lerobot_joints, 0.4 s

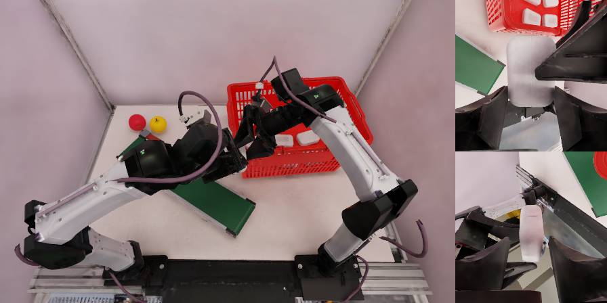R joints 28 95 109 -73 -47 40, 224 -27 340, -4 81 -58, 2 -58 -81, 54. L joints -66 81 98 -59 -25 -70, 191 -9 339, 67 -41 -62, 4 -81 58, 60. Camera -140 -8 872, 56 2 -83, 0 -100 -2
{"right_j1.pos": 27.9, "right_j2.pos": 94.8, "right_j3.pos": 108.8, "right_j4.pos": -73.4, "right_j5.pos": -47.4, "right_j6.pos": 39.6, "right_grip.pos": 62, "left_j1.pos": -66.2, "left_j2.pos": 81.0, "left_j3.pos": 98.3, "left_j4.pos": -58.6, "left_j5.pos": -24.9, "left_j6.pos": -69.6, "left_grip.pos": 69}

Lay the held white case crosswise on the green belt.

{"right_j1.pos": 24.2, "right_j2.pos": 96.9, "right_j3.pos": 115.1, "right_j4.pos": -81.9, "right_j5.pos": -47.2, "right_j6.pos": 35.6, "right_grip.pos": 72, "left_j1.pos": -64.8, "left_j2.pos": 75.4, "left_j3.pos": 89.2, "left_j4.pos": -54.0, "left_j5.pos": -23.6, "left_j6.pos": -66.8, "left_grip.pos": 22}
